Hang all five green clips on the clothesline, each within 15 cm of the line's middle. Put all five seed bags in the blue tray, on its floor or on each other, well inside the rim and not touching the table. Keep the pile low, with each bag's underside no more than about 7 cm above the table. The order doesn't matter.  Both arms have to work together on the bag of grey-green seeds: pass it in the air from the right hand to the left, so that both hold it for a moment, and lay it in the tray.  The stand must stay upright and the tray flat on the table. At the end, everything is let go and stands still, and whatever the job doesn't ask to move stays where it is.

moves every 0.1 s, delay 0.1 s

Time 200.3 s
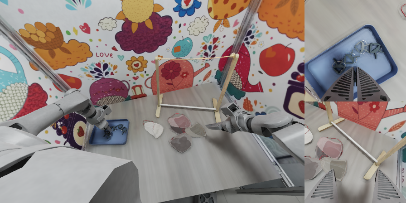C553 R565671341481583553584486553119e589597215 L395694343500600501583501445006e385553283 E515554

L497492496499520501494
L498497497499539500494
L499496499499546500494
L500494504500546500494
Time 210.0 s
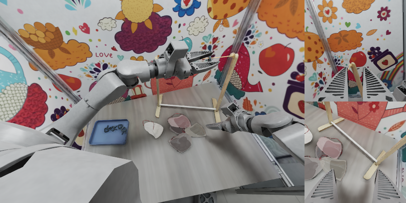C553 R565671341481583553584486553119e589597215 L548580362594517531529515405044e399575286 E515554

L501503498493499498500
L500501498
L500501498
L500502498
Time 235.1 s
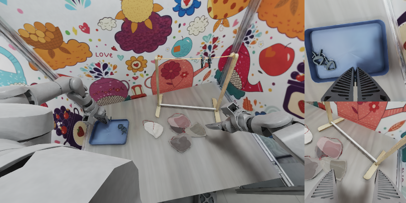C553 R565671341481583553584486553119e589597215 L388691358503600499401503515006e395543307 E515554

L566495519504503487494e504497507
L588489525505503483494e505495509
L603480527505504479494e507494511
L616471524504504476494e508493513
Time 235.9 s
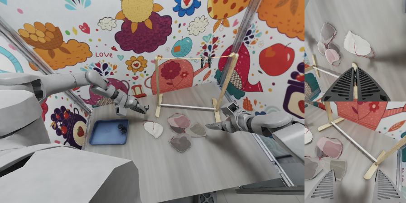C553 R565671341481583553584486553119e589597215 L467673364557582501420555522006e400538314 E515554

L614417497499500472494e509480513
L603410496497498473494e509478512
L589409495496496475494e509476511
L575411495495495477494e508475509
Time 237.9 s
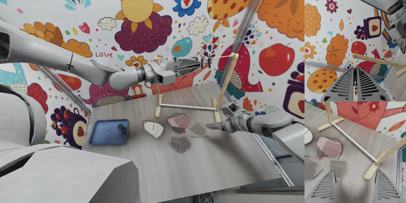C553 R565671341481583553584486553119e589597215 L536588366594517531495594466006e408506321 E515554

hold
L501501506
L502503511
L502506513
L501506507e499508501
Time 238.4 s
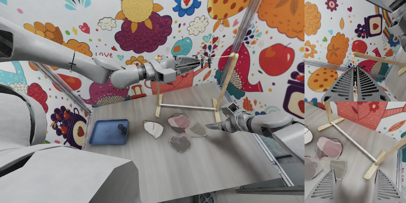C553 R565671341481583553584486553119e589597215 L537589370594516531495594467006e409507322 E515554

L501506506e498509501
L499511508
L501511511500501502494
L501508506
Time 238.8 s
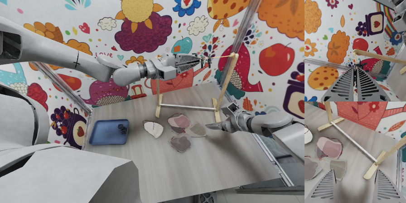C553 R565671341481583553584486553119e589597215 L537589374594515531495594467006e410508324 E515554

L500506500
L500504498
L500504498499500500517
L500504498499500500517
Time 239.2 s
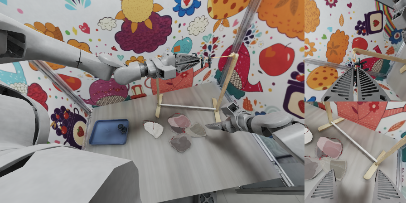C553 R565671341481583553584486553119e589597215 L538590375594516531495594467008e411509325 E515554

L500502499500500501513
hold
hold
hold
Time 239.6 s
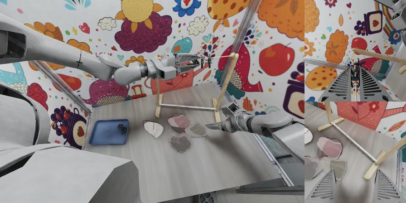C553 R565671341481583553584486553119e589597215 L538591375594517531494594467023e411509325 E515554

hold
L500500499500500500523
L500500500500500500523
L500500500500500500512
hold
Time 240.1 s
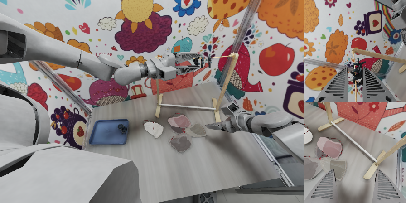C553 R565671341481583553584486553119e589597215 L538591375594517531494594467043e411509325 E515554

hold
hold
hold
hold
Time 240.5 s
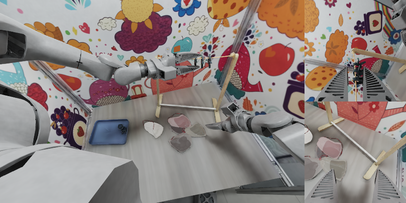C553 R565671341481583553584486553119e589597215 L538591375594517531494594467044e411509324 E515554

hold
L497498495
L495496490
L495494488
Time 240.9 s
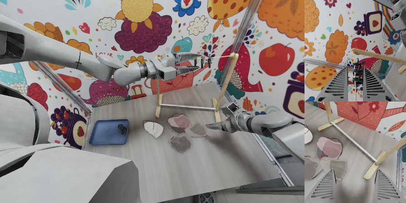C553 R565671341481583553584486553119e589597215 L537591374594517531494594467044e410509324 E515554

L495493489
L495494490
L496494492
L497494493e486504489
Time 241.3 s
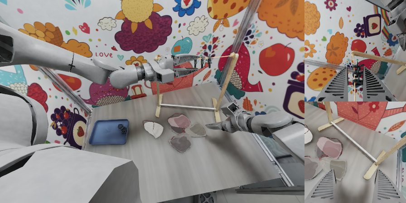C553 R565671341481583553584486553119e589597215 L535589369594517531494594467044e406508321 E515554

L497495493e486505489
L497498496
L497495495
L497489494
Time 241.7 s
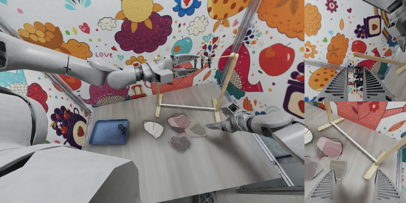C553 R565671341481583553584486553119e589597215 L534588367594517531494594467044e402509317 E515554

L497484494
L497483494
L498485495
L500490497
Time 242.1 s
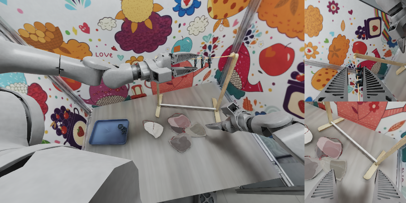C553 R565671341481583553584486553119e589597215 L532584365593517531494594467044e398508313 E515554

L501495498
L501498497
L501498497
L501499497
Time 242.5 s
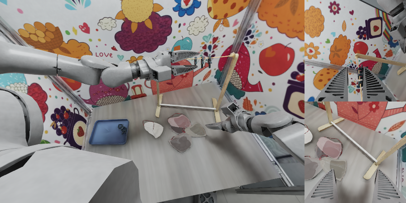C553 R565671341481583553584486553119e589597215 L532582365593517531494594467044e397507312 E515554

L501499498
hold
L497511497500502503500e501501501
L488543491500504511500e502504503
L471586484500507522500e503510505
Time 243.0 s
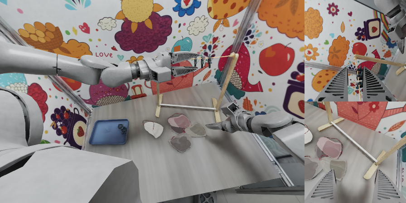C553 R565671341481583553584486553119e589597215 L531586363594520529490594468044e398508312 E515554

L448624476499510532500e504515507
L420647469498513539500e505519509
L445592480498508524500e504513506
L426592477498508527500e504514505
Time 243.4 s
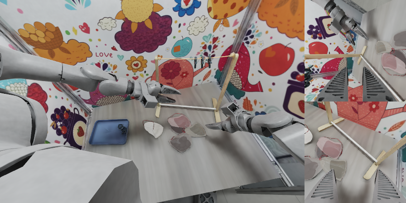C553 R565671341481583553584486553119e589597215 L510632354580558516447580473044e399513314 E515554

L379622467499513541500e504518506
L411583477498508528500e503514504
L405567479497508527500e503514504
L365576476498513537500e504517505
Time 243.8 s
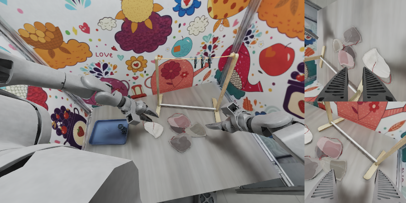C553 R565671341481583553584486553119e589597215 L467672345544590505412544484044e400519316 E515554

L406550481498508525500e503513503
L419532485499506521500e502511502
L408529489499508524500e502511502
L428520492499506518500e502510501
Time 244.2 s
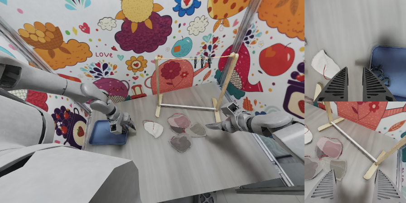C553 R565671341481583553584486553119e589597215 L430689339511599501401511495044e401523317 E515554

L471508494499502507500e501504500
L493502497
L498501499
hold
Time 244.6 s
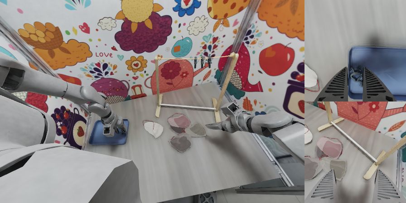C553 R565671341481583553584486553119e589597215 L417692338500600500400500498044e401525318 E515554

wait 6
L495502501
L489504501501498499500
L489506501500498499500
L488506500500497499500
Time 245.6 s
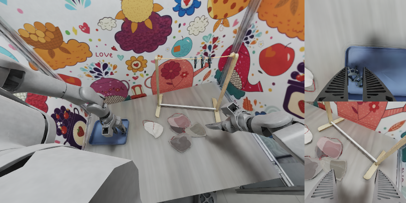C553 R565671341481583553584486553119e589597215 L414693338500600500400500497044e401526317 E515554

L493504500e495505494
L498508499e498508497
L499514495
L501516496
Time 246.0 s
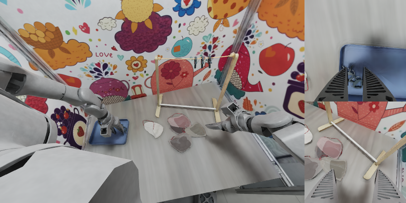C553 R565671341481583553584486553119e589597215 L410696339500600500400500494044e401528317 E515554

L502516499
L502516499
L497509498
L491503498
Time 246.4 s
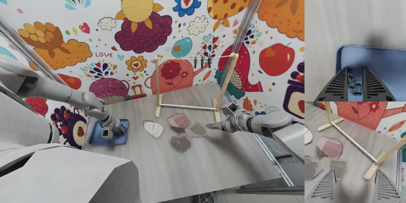C553 R565671341481583553584486553119e589596215 L410702338500600500400500494044e404533319 E515554

L488500499
L487500498
L488500498
L488499498
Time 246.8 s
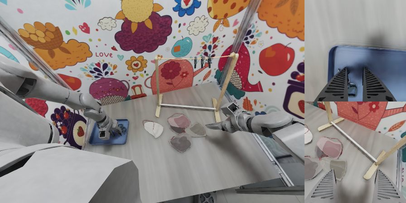C553 R565671341481583553584486553119e589596215 L405702338500600500400500494044e403533318 E515554

L494493499
L501487501
L506484503
L504488502
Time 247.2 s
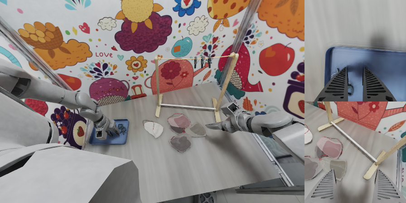C553 R565671341481583553584486553119e589596215 L402700337501600500400501494044e401531317 E515554

L506491503500507500500
L508492503500515500500
L513492504500518499500e499494500
L516492504500518498500e499494499
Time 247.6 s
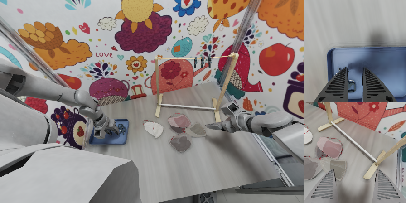C553 R565671341481583553584486553119e589597215 L403696338499600500400499508044e400528317 E515554

L514493500500518498500
L515492501500518499500
L516492504500518499500
L516492504500518498500
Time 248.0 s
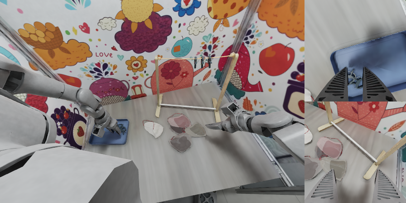C553 R565671341481583553584486553119e589596215 L407694339499600500406499533044e401526317 E515554

L511494502500510498500
L508497502500503499500
L504499500
L503499499e496501496
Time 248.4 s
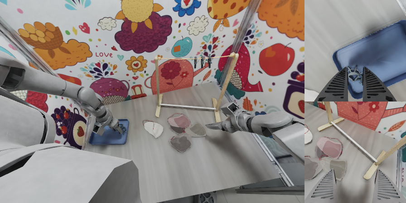C553 R565671341481583553584486553119e589596215 L410693340500600500410500545044e402525318 E515554

L503499498e496501496
L500501494
hold
L502499502
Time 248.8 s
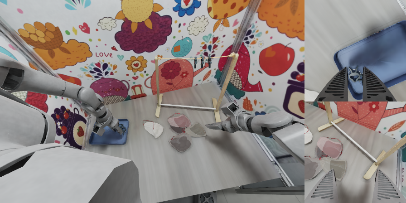C553 R565671341481583553584486553119e589596215 L410693339500600500411500545044e401525318 E515554

L501499502
hold
hold
hold
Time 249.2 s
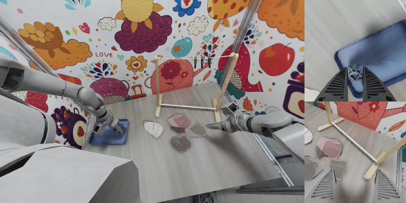C553 R565671341481583553584486553119e589596215 L411692340501600500411501545044e401525318 E515554

hold
L502505498500493500500
L505509496499487500500
L502514497499491500500
L499515499
L500516499
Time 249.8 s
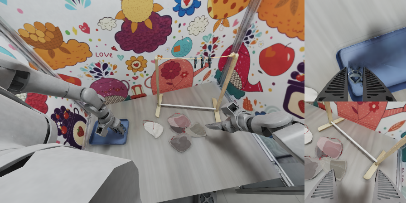C553 R565671341481583553584486553119e589596215 L412696339500600499406501534044e402528319 E515554

L503515499
L503514499
L503509499
L503504500
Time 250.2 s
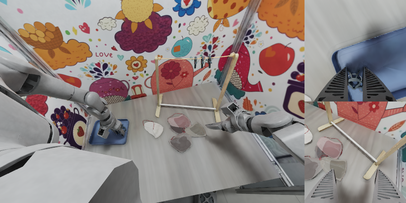C553 R565671341481583553584486553119e589596215 L411701339500600499406500534044e405532321 E515554

L504501501
L504500502501500499478
L504500502501500499478
L503500501500500499491
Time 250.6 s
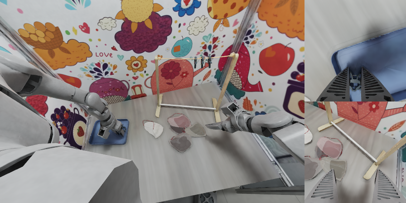C553 R565671341481583553584486553119e589596215 L411702338500600499406500535027e406533321 E515554

hold
hold
hold
hold
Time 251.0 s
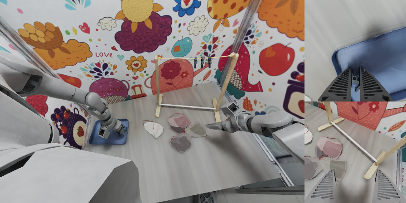C553 R565671341481583553584486553119e589596215 L412702339501600500406501535023e406533321 E515554

hold
L500494499500500500494
L500488499500500500494
L500487503501500500495
L498486505501500501481
L497484503501500501481
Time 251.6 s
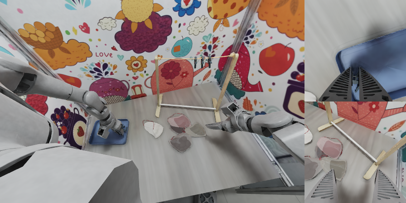C553 R565671341481583553584486553119e589596215 L413699338502600499406502534012e404530319 E515554

L497483504501500501494
L497483505501500501494
L498483505501500501494
L498489505
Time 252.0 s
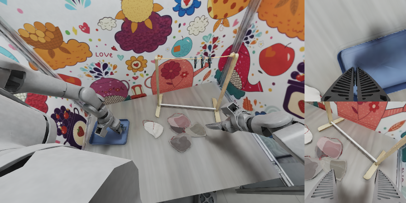C553 R565671341481583553584486553119e589596215 L412693337502600499406502534006e401526317 E515554

L498495505
L497499503
L496499502
L496499502
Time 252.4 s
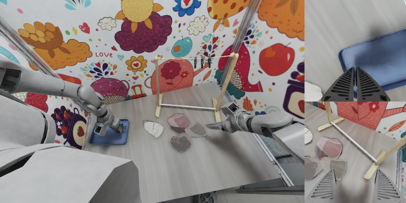C553 R565671341481583553584486553119e589596215 L413691338502600499406502534006e400525316 E515554

L498499501
hold
L506499500500500498494e500499500
L523496498499497494494e500498500
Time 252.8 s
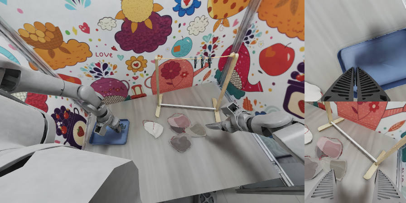C553 R565671341481583553584486553119e589596215 L412691338501600499406501534006e399524316 E515554

L552490497498493487494e500496500
L577482499497491481494e500493500
L595471501496489476494e501492500
L608458505496486472494e501490500
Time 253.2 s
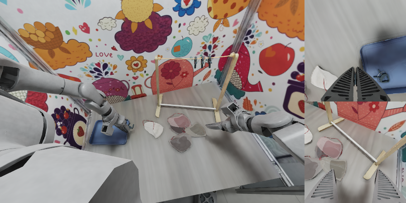C553 R565671341481583553584486553119e589596215 L434686336520598496405521523006e400522316 E515554

L616444511496485469494e501488500
L617429519496484467494e501487500
L613416525496483467494e501486500
L603406530496483467494e501486499
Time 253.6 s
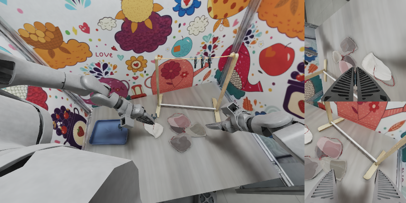C553 R565671341481583553584486553119e589596215 L481662339561579498421561499006e400518316 E515554

L590399535496483468494e500486499
L573399538496483469494e500486498
L558402539497483472494e500487498
L542411537497484475494e500488498
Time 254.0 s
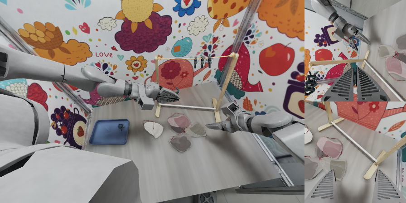C553 R565671341481583553584486553119e589596215 L515622353588545513458588476006e400513316 E515554

L531420535498487479494e500490498
L519437530498489483494e501492499
L512452523499491487494e501494499
L506472514499495493494e500496499
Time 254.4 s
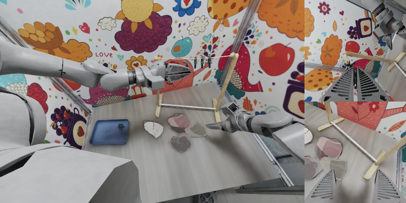C553 R565671341481583553584486553119e589596215 L527594365594521528489594467006e400510315 E515554

L502487507500498497494e500498500
L500494503
L500496502
L500496502
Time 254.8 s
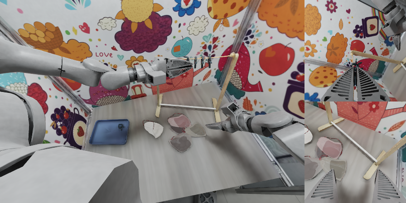C553 R565671341481583553584486553119e589596215 L528589367594518530493594466006e400509315 E515554

L500496502
L500496502
L500497502
L500498501
hold
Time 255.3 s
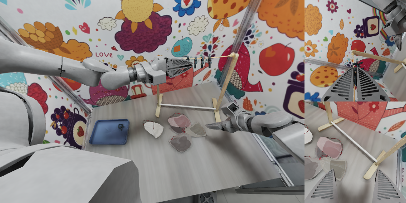C553 R565671341481583553584486553119e589596215 L528589368594517530494594466006e400509315 E515554

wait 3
L501501506
L502503511
L503507512
L502507506
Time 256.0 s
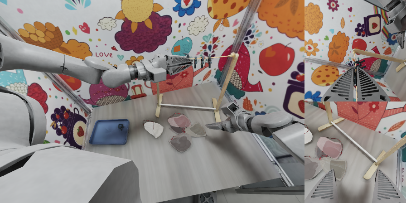C553 R565671341481583553584486553119e589596215 L529588371594516531495594467006e402509317 E515554

L502507506
L502506510e505507506
L502508511e506508507
L500511505
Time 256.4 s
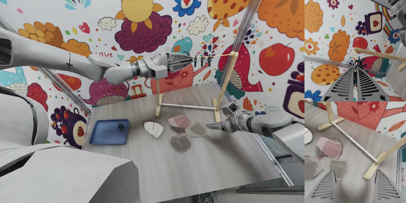C553 R565671341481583553584486553119e589596215 L530588376594515531495594468006e405509320 E515554

L500508499
L500504498
L500504498500500500517
L500504498500500500517
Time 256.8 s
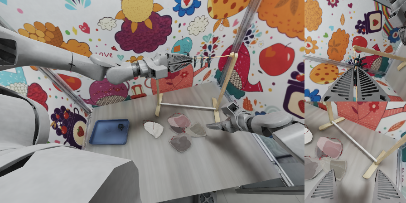C553 R565671341481583553584486553119e589596215 L530590377594516531495594467007e406510321 E515554

L499503498500500500513
hold
hold
hold
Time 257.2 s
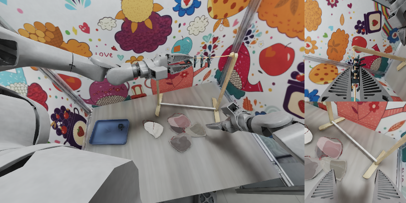C553 R565671341481583553584486553119e589596215 L530591376594516531495594467022e406511321 E515554

hold
L500499501500500500523
L500500500500500500523
L500500500500500500512
hold
